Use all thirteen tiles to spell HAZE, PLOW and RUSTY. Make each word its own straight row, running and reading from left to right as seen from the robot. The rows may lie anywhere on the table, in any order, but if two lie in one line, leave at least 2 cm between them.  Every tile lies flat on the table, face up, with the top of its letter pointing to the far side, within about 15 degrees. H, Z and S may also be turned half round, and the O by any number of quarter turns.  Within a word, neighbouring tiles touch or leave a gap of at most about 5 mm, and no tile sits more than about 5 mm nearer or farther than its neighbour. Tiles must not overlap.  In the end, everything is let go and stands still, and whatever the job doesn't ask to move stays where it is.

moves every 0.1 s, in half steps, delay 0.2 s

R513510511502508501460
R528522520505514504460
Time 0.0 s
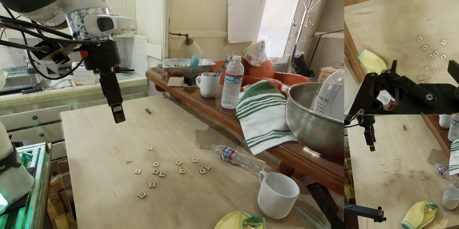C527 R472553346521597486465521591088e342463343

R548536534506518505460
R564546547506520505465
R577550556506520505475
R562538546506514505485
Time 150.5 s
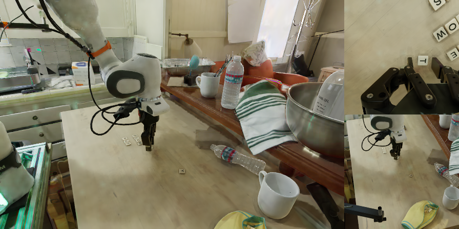C527 R481613400500600499513501599040e409463367

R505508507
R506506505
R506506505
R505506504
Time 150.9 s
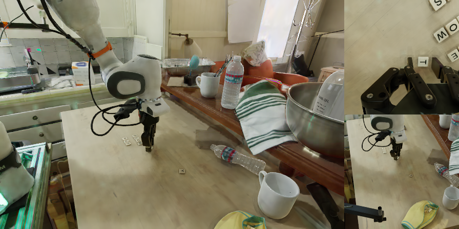C527 R482613400500600500513501599040e410463367

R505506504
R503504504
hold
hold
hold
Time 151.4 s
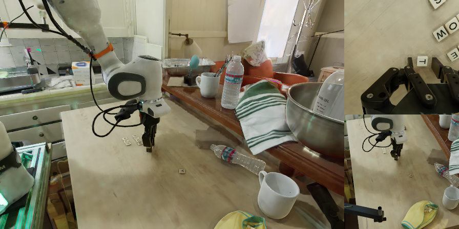C527 R482614401500600500513500599040e410464368

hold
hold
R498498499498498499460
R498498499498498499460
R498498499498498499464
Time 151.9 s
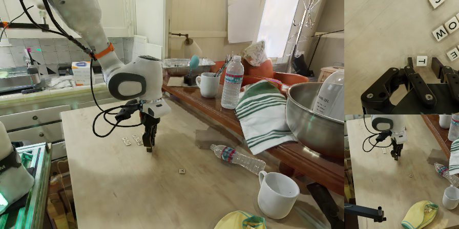C527 R482614401500600500513500599035e410464368

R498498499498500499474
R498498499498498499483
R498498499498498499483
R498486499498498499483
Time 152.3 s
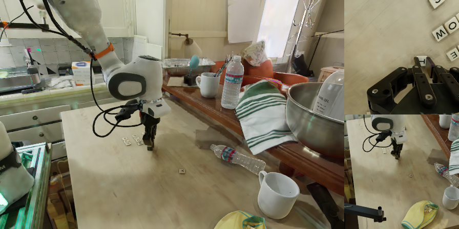C527 R482614401500600500513500599017e410464368

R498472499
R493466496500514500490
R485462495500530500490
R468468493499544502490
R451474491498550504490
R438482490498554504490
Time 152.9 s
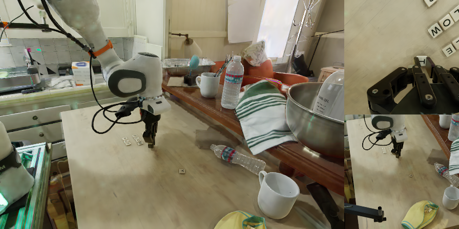C527 R482611402501600501524499597017e407462367

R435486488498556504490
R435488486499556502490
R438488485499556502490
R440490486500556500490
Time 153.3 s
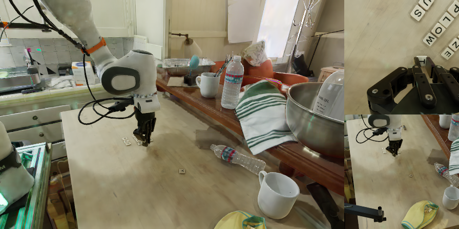C527 R476610402500600500544500590017e404461366

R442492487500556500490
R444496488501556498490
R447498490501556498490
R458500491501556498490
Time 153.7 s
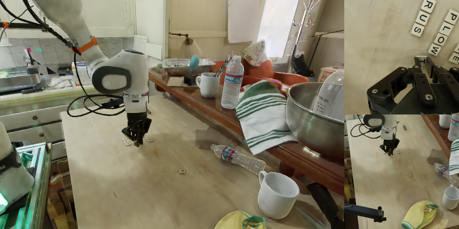C527 R468610401499600499568501574017e399459365

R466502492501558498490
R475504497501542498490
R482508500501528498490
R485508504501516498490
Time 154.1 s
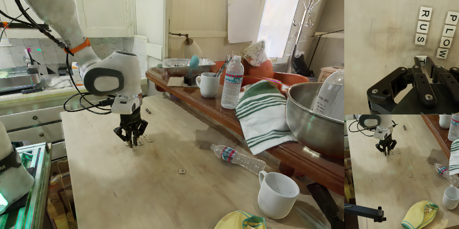C527 R464611400499600500582501558017e398458364

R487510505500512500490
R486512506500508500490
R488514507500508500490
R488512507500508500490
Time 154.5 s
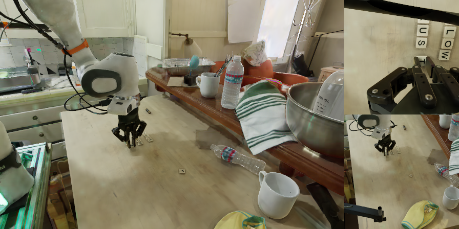C527 R462612401500600500584500555017e398459364

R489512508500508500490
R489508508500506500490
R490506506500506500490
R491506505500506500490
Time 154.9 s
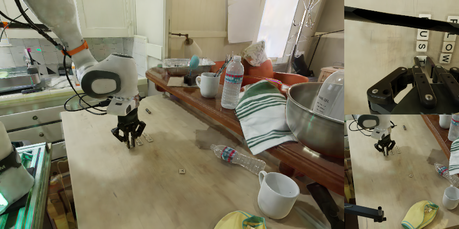C527 R462613402500600500584500554017e398459365

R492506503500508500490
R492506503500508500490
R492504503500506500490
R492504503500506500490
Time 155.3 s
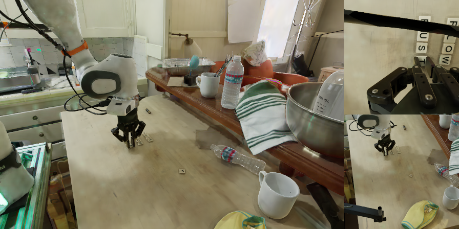C527 R462613402500600500584500554017e398459365

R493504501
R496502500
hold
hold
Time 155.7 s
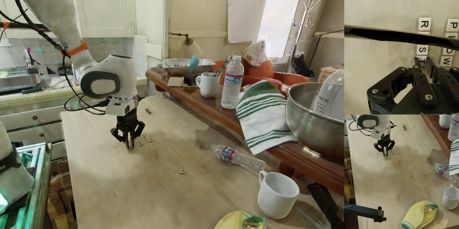C527 R461614403500600500585500552017e398459365

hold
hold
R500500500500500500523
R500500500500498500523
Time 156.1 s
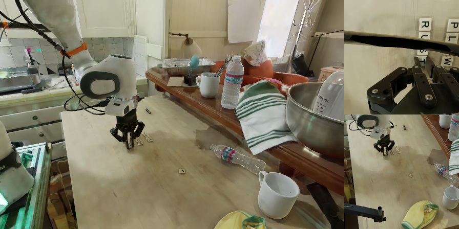C527 R461614402500600500586500552017e398459365

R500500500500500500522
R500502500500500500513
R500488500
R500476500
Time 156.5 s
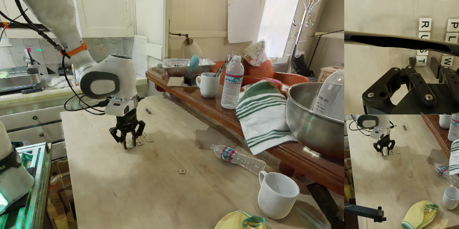C527 R461614402500600500586500552040e398459365

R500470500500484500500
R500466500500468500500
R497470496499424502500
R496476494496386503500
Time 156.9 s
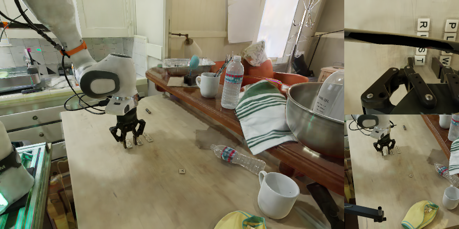C527 R461612403501600501583499555040e397459365

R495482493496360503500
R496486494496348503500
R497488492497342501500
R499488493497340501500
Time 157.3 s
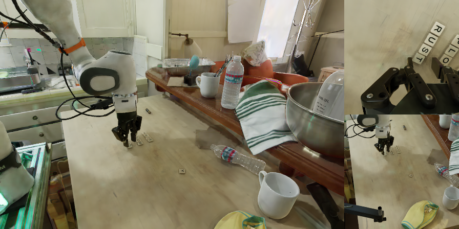C527 R461611403501600501537499593040e396458364

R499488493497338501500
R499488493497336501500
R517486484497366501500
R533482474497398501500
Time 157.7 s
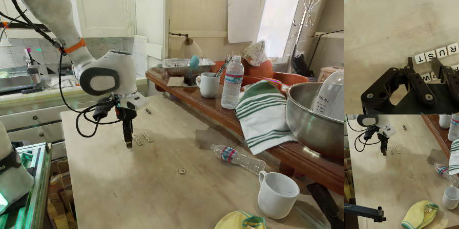C527 R461611403501600501461500592040e396458364

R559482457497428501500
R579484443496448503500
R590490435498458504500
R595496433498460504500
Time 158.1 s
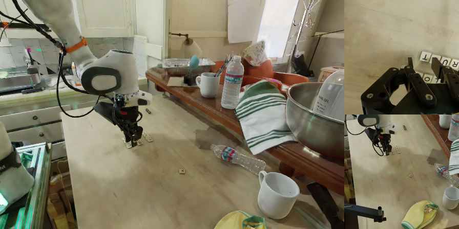C527 R467609399502600501425501566040e397458363

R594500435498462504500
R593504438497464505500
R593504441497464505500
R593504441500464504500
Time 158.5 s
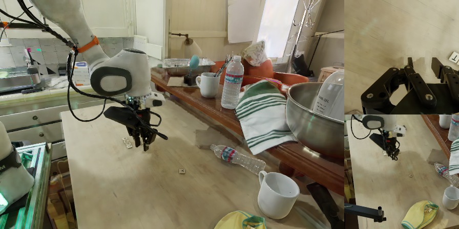C527 R478608391502600500415502553040e401459363

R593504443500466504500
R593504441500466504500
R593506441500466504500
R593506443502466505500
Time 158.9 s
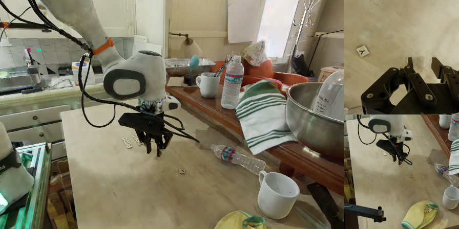C527 R490608383502600499408503539040e408462362

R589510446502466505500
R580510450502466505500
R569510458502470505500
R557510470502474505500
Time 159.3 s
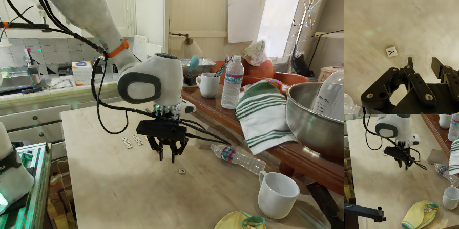C527 R503609374502600499403503522040e415466361

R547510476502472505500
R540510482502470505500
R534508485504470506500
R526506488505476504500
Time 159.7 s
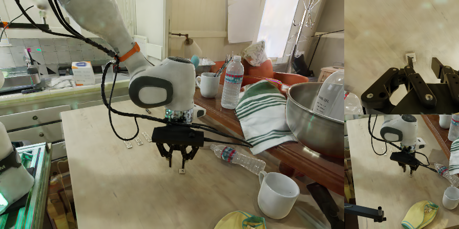C527 R509610371502600498401502511040e420468361

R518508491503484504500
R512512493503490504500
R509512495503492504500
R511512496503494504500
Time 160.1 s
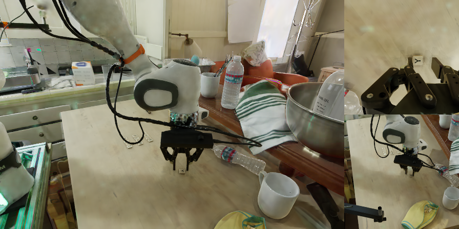C527 R511612370501600498400501503040e422470361

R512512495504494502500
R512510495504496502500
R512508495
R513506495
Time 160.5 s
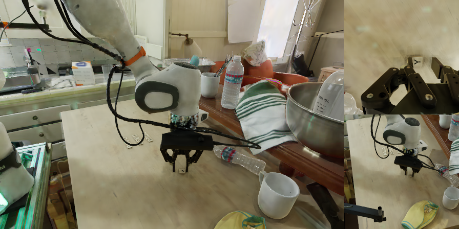C527 R511614370500600498400500503040e423470361

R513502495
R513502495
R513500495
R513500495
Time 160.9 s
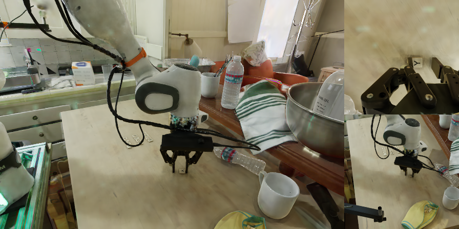C527 R510614370500600498400500503040e424471361

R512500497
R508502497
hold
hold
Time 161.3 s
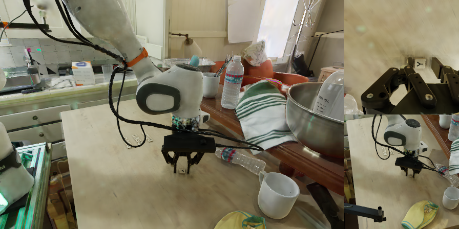C527 R512614369501600500400501501040e424471360

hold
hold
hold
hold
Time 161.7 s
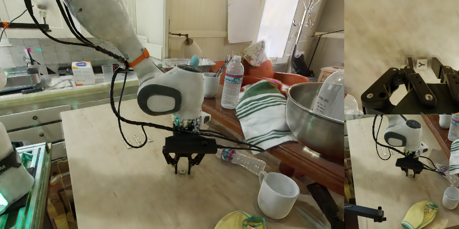C527 R512614369500600500400500501040e425471360

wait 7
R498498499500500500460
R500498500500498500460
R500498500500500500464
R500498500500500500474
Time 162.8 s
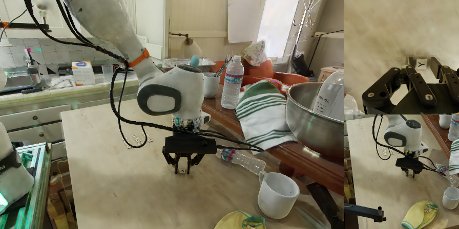C527 R512614369500600500400500501022e425471360

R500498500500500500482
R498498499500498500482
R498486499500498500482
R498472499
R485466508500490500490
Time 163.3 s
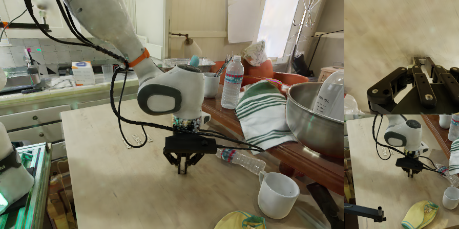C527 R512614369500600500400500501017e424471360

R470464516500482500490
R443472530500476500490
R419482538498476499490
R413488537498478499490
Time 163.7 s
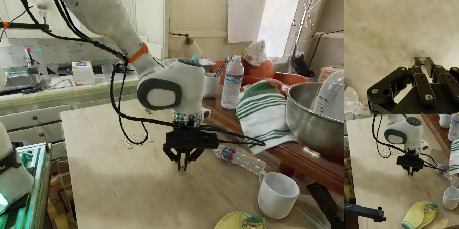C527 R511610371500600501400500495017e421469360

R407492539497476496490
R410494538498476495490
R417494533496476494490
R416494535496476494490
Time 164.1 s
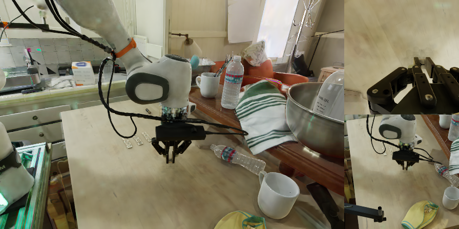C527 R499609378497600502401498484017e415465360

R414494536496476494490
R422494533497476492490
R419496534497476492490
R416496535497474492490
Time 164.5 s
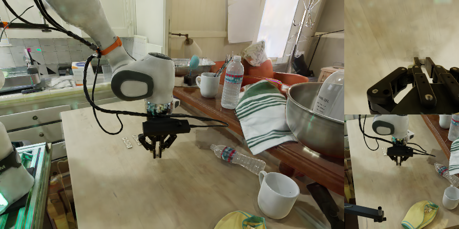C527 R487609385497600501403497474017e409462361

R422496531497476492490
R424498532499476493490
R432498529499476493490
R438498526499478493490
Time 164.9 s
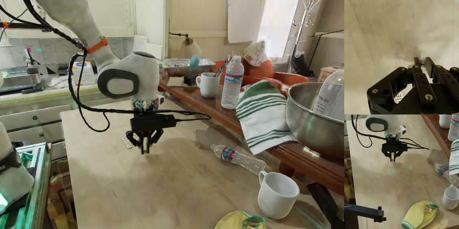C527 R475610391497600501407497464017e403460362

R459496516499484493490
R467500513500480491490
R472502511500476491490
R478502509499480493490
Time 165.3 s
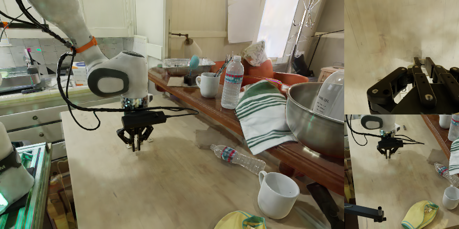C527 R468610394497600500411497455017e399459362

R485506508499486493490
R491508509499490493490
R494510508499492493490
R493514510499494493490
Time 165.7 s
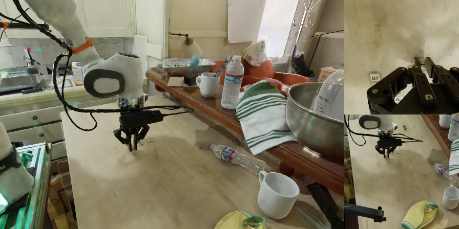C527 R465611395497600500413498450017e398459363

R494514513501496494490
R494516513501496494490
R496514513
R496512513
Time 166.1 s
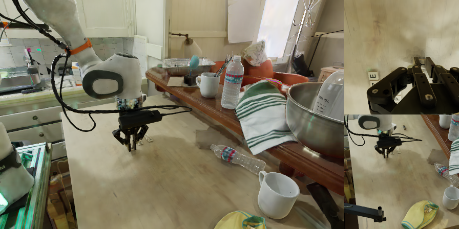C527 R464612396498600500414498449017e399459363

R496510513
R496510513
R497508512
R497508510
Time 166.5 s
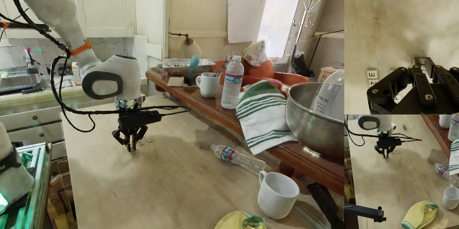C527 R464613397498600500415498448017e399459363

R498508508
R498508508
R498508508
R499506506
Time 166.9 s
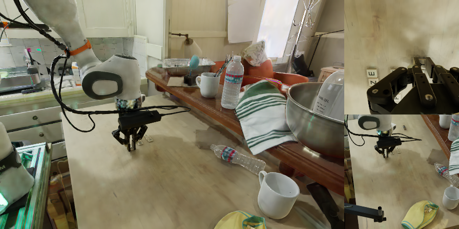C527 R464613398499600501415499448017e399459364

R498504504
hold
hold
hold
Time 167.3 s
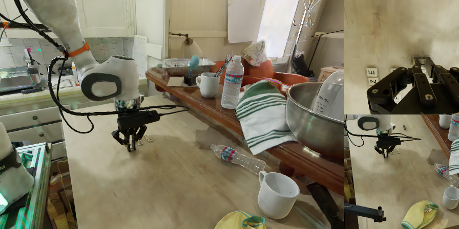C527 R463614398500600501415500448017e400459364

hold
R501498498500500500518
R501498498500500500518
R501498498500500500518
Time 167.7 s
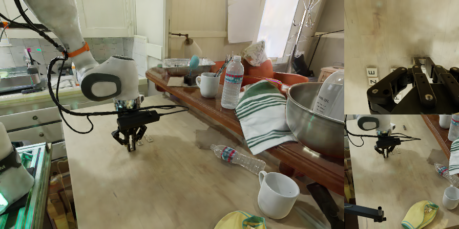C527 R463614398500600500415500448021e400459364

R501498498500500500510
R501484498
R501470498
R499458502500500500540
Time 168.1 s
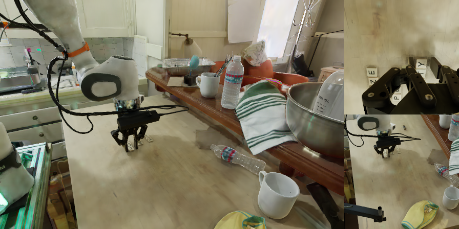C527 R463614398500600500415500448036e399459364

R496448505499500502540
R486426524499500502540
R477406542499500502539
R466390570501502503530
